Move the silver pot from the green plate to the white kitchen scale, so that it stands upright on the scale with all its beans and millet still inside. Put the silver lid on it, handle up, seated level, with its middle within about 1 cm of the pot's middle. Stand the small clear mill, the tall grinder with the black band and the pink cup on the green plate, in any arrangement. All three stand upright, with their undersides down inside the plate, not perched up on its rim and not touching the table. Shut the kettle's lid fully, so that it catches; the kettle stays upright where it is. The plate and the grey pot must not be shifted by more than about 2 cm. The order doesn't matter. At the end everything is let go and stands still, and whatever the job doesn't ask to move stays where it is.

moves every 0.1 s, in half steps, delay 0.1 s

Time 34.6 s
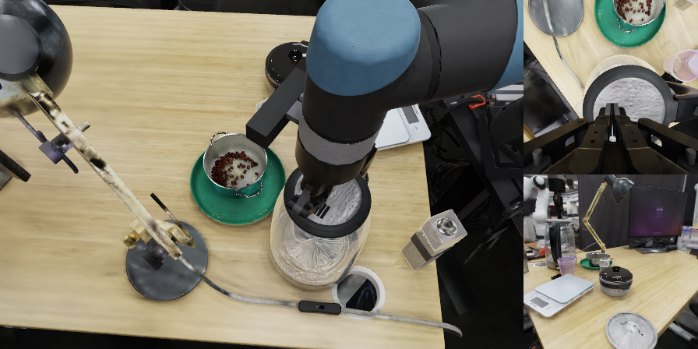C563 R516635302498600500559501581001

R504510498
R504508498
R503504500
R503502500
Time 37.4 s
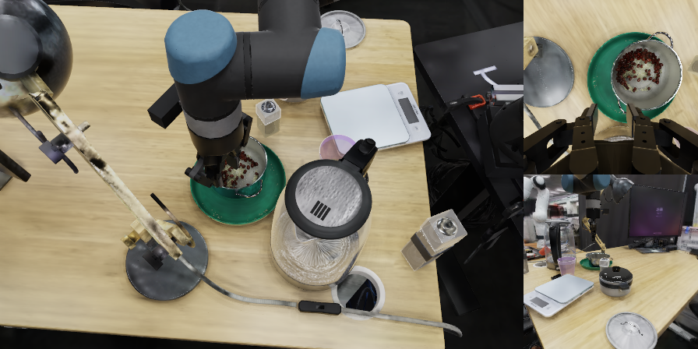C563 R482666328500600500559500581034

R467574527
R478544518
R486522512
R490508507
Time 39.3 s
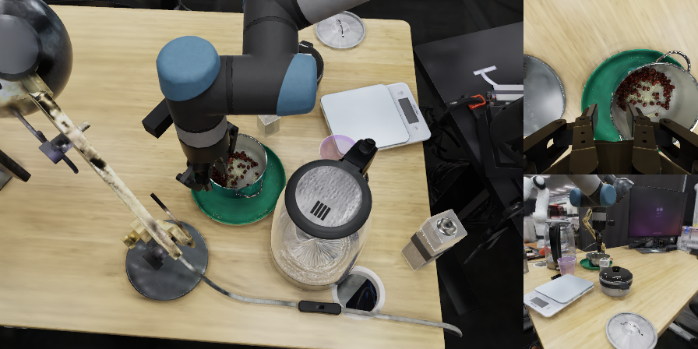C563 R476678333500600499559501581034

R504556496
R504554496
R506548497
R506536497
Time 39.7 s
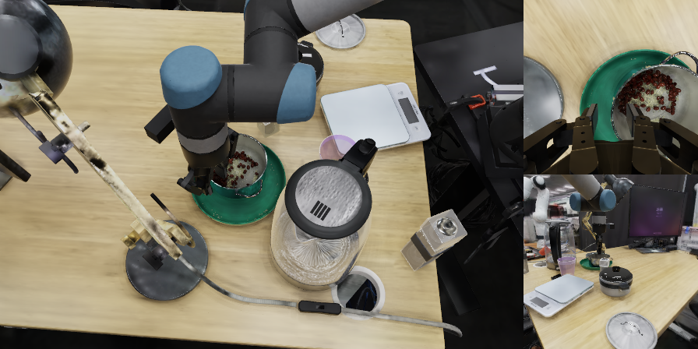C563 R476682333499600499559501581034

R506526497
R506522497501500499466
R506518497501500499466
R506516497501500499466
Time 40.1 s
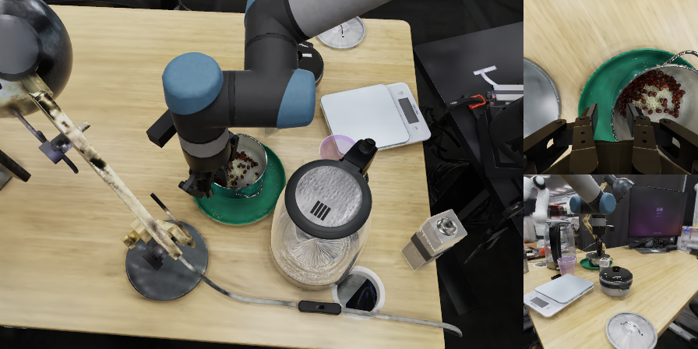C563 R476685333499600500559501581034

R504512498
R501506499501500499475
R501502499500500500489
R500482500500500500494
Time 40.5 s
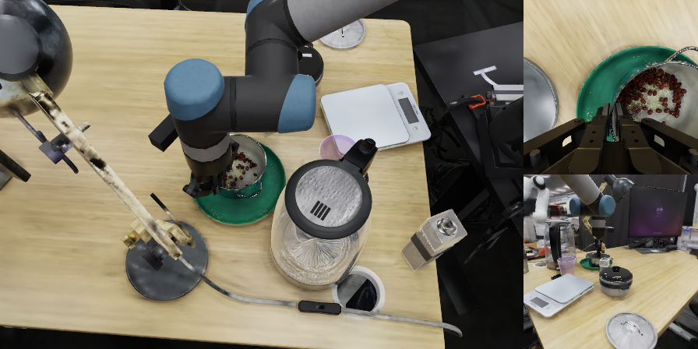C563 R477686332499600500559500581006

R500464500500500500494
R500438500499500499494
R500414500
R497410500
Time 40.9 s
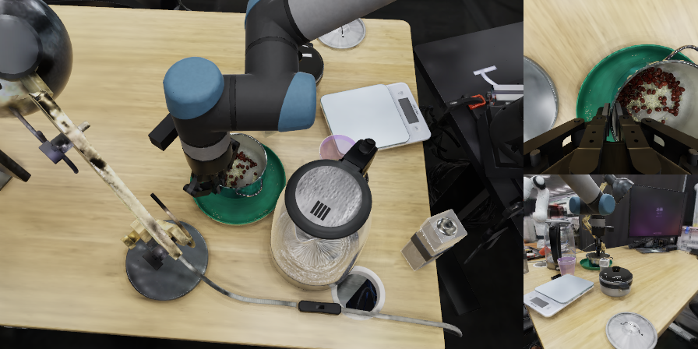C563 R477684332501600500559500581006

R496414502
R496432502
R496450502
R494464503
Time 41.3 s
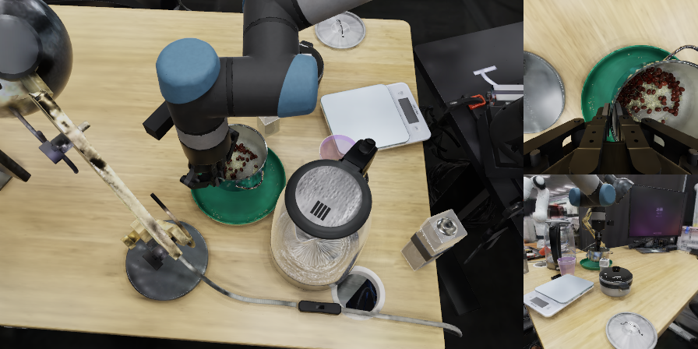C563 R477677332501600500559499580006

R494474503
R494478503
R494482503
R496486502
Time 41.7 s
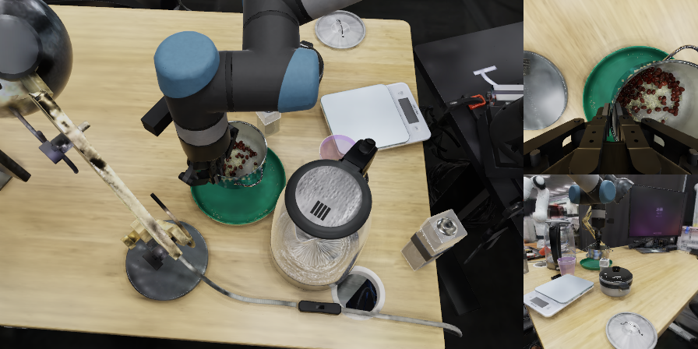C563 R477674332501600500559500581006

R497492503
hold
hold
R500504500
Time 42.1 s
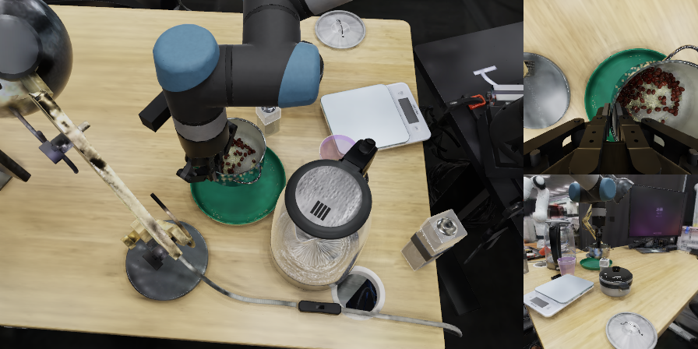C563 R477672332500600500559501581006

R501504499
R501504499
R501504499
R501504499
R501504499
R501504499
R501504499
R510490504
R522474509
R547452522
R569430537500504500494
R595420556501508501494
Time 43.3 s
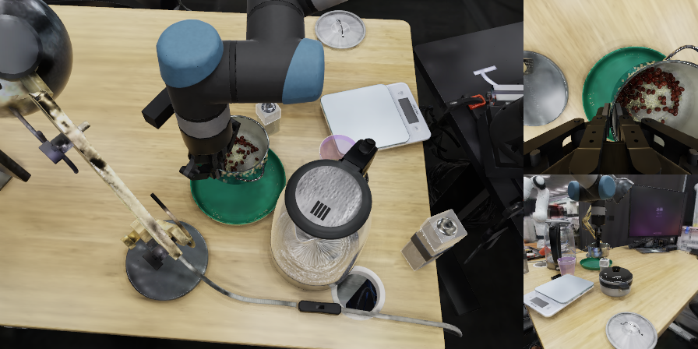C563 R479670333500600500559500580006

R614416571501512501494
R627426586501516501494
R635438599500518500494
R641460607500520500494
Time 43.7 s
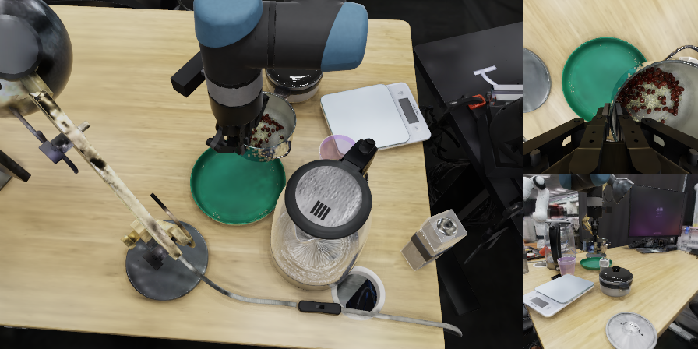C563 R493660342500600500564500577006

R644478613500522500494
R648504605500524500494
R650524600500524500494
R653548580500522500494
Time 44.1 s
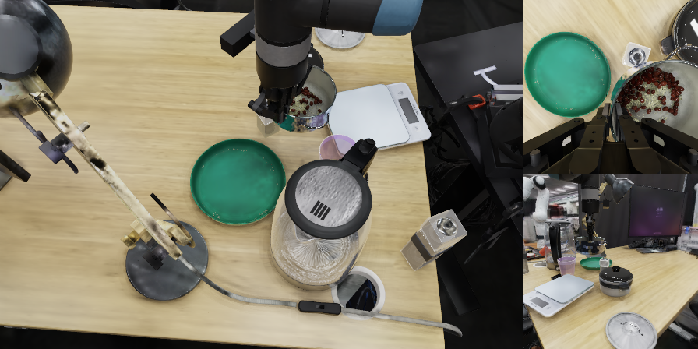C563 R508658354500600500570500572006

R655566566500520500494
R646576546500516500494
R635582531501514501494
R612580520501510501494
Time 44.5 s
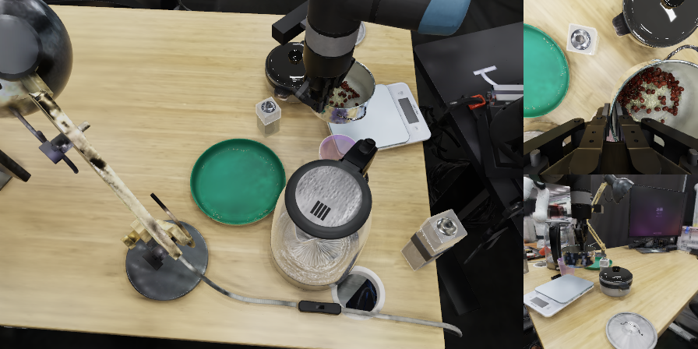C563 R526665362500600500575500566006

R592576513501508501494
R562568506
R540560504
R523548502
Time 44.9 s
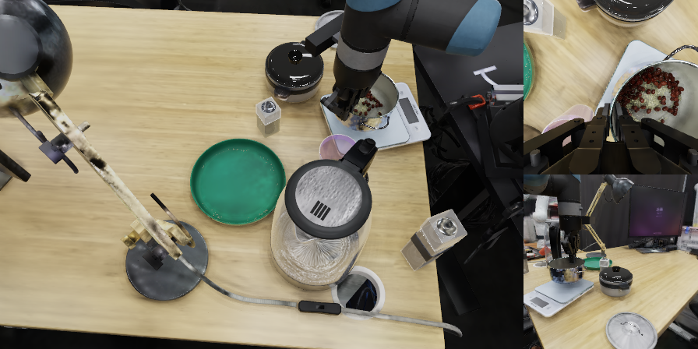C563 R538675363500600500578500563006

R511538502
R506524503
R503514503
R503510503500500500522
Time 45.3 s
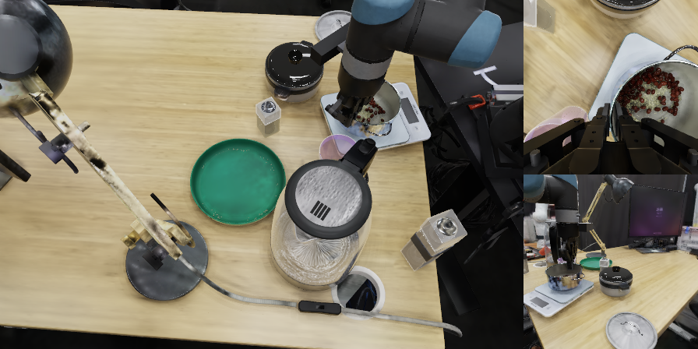C563 R540680363500600500578500562006

R501506501500500500522
R501504501500500500522
R501504501500500500522
R501502501500500500516
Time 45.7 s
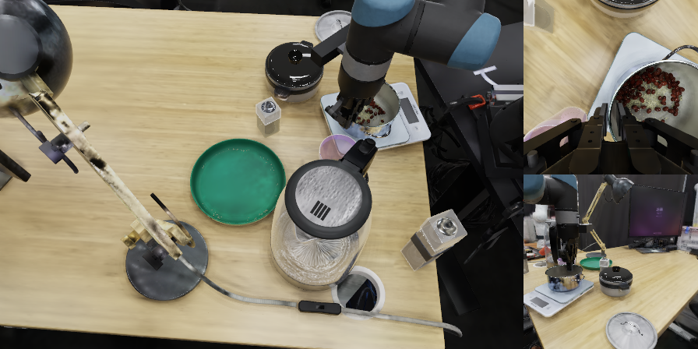C563 R540680363499600500578500562018

hold
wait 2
R500478503
R499454501
R500438508
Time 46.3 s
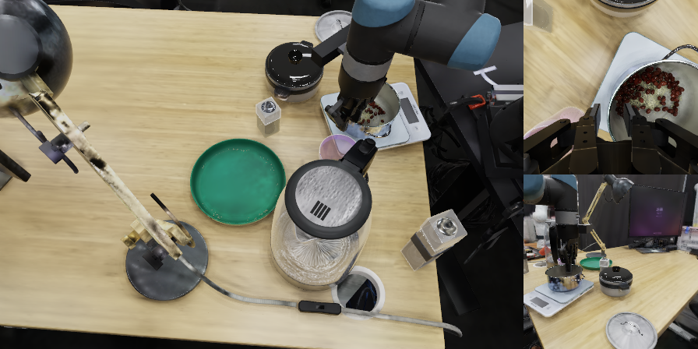C563 R540680364500600500578500562028

R499426518
R502426557500504500500
R503428593500508500500
R505442639500518500500
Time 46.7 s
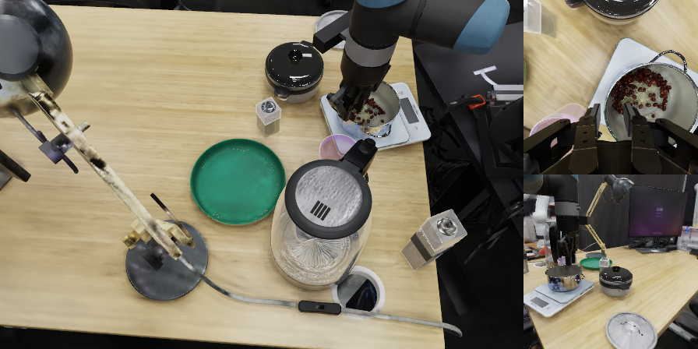C563 R540673366500600500578500562028

R506454672499528501500
R508476696499540501500
R508494711500548503500
R510518715501554501500
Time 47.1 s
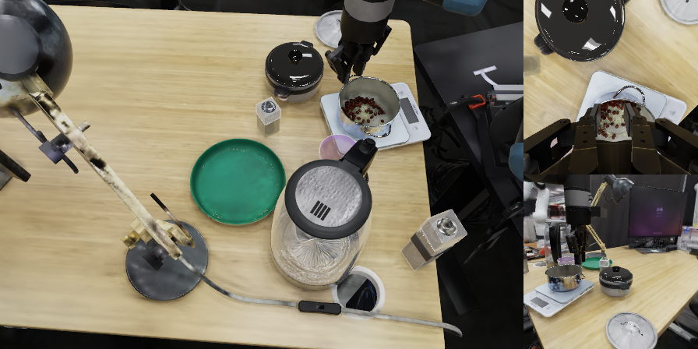C563 R541668385500600500584500554028

R510536715501556501500
R511556713501554501500
R514570710500552500500
R516580696500544500500
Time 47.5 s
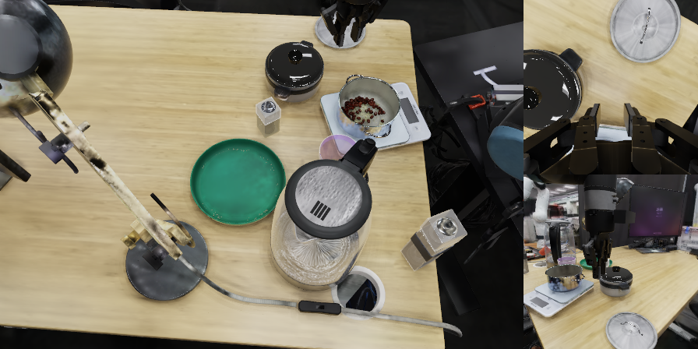C563 R542673413500600500595500531028

R519586685500538500500
R516580647500526500500
R514572611501518501500
R508550573501510501500
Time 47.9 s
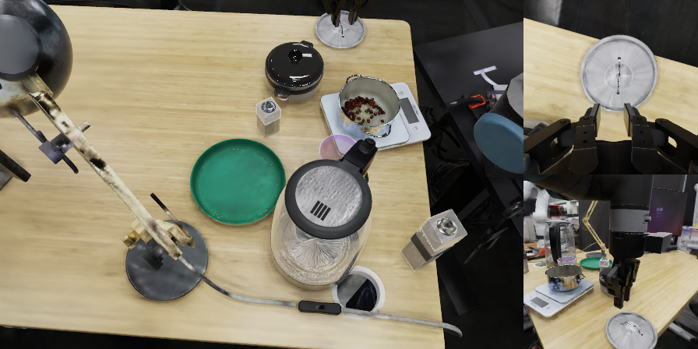C563 R544682432500600500598500518028

R504532545
R501516525
R499506513
R497502509
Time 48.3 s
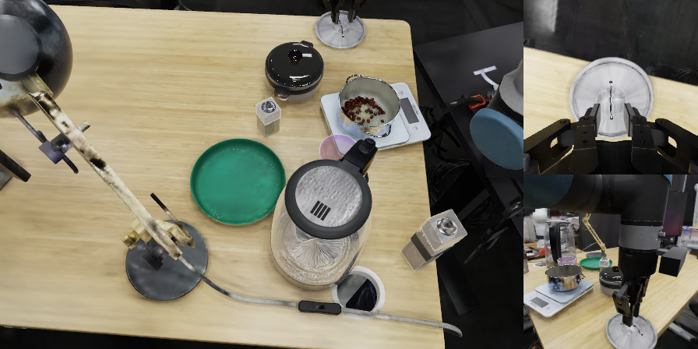C563 R546687439500600500599500515028

R496498504
R497498503
R497498503
hold
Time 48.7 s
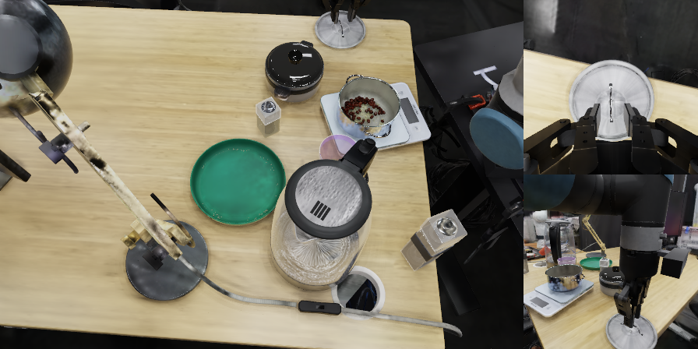C563 R545687439500600500599500515028

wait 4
R500514497
R500530497
R500536497
R501538496
R501528496
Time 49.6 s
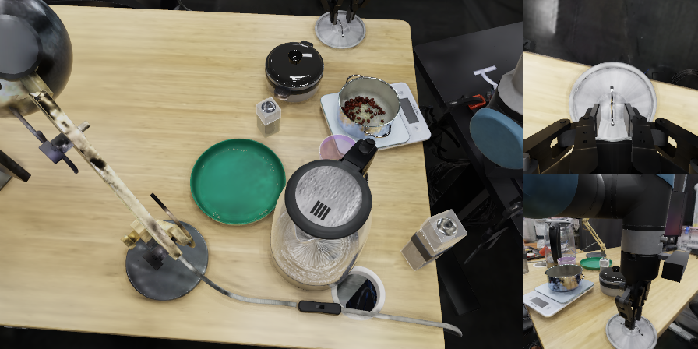C563 R545690440499600501599501515028

R501520496
R501514496499502499472
R501510496499502499472
R501508496499502499472
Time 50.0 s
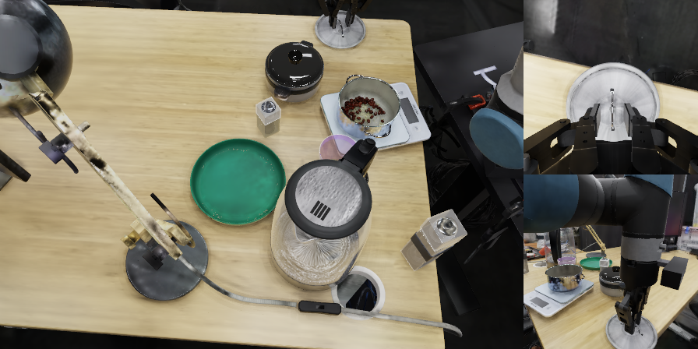C563 R545692440499600500599501514028

R501506496
R501504496500500500481
R501502496500500500495
R501486496
